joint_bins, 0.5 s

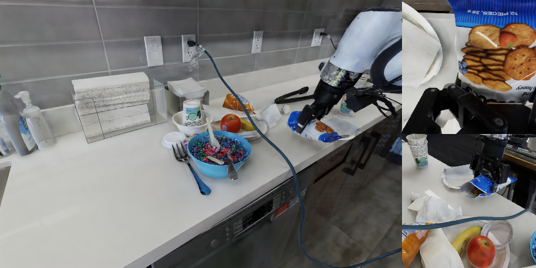R joints 8 19 -3 -148 -15 182 18, 493 61 54, 25 1 -97, -3 100 0, 81. Camera 194 667 367, 73 -46 -50, -54 -84 0

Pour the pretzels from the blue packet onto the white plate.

190 103 65 122 89 105 225 178
